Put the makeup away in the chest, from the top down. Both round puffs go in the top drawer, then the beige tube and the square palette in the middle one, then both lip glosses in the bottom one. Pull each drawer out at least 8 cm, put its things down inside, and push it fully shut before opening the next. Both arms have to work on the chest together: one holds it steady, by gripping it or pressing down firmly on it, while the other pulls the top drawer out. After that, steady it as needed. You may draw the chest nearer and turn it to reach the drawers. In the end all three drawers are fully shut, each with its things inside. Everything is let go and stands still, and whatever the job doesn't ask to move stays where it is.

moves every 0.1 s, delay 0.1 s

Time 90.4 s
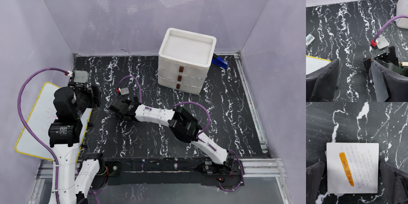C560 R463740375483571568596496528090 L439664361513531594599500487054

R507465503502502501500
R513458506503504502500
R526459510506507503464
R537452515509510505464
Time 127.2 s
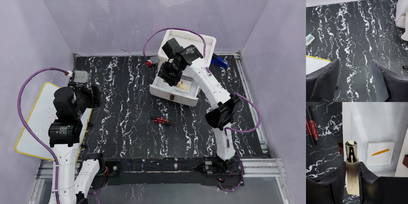C560 R523690389466592522532489594019 L439664361513531594599500487054

R511530532495498504490
R504534524494498504490
R496533518494498504490
R493534513493498504490
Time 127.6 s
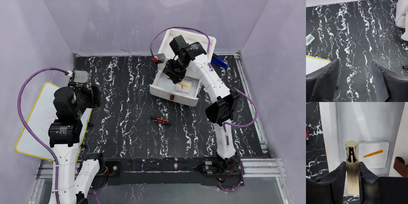C560 R526696395464591518533494594019 L439664361513531594599500487054

R494538511492499503490
R496541510491499503490
R497542509491500502490
R496533508494500502490
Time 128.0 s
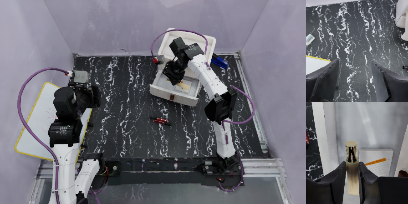C560 R526703397462592513533501594019 L439664361513531594599500487054

R496531507494500502490
R496529506494500502490
R496529506494500502490
R498528505494500501490
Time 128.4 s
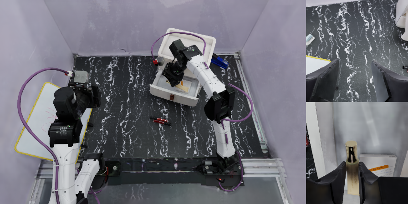C560 R525707397460591510533504594019 L439664361513531594599500487054

R498528503494501501490
R498526503495501501490
R498526503495501501490
R498524504495501501490
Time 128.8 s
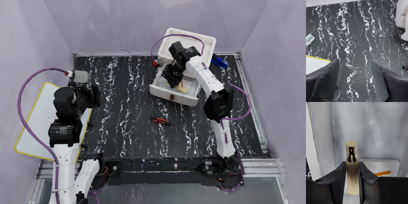C560 R524711397460591508533507594019 L439664361513531594599500487054

R498523504495501501490
R499523504494501501490
R500522503495501501490
R500519503495501501490
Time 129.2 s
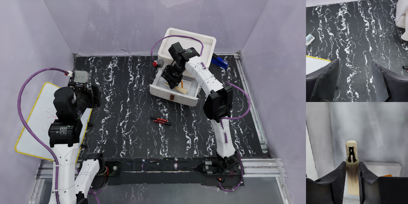C560 R524713398459591506534509594019 L439664361513531594599500487054

R500516502496501501490
R500515502496501501490
R500515502497501500490
R500514501497501500490
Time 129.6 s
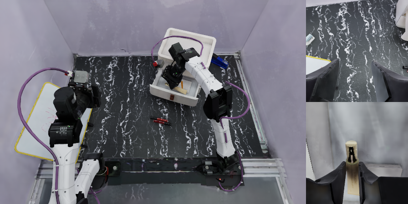C560 R524714398459591506534510594019 L439664361513531594599500487054

R500512500
R500507500
R500506499
R500505499
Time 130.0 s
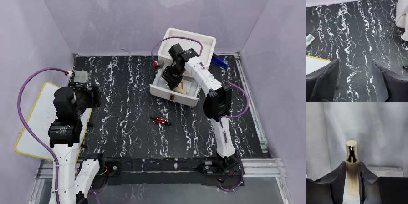C560 R524716399459591505535510593019 L439664361513531594599500487054

R500505499
R500504499
R500503499
R500502499
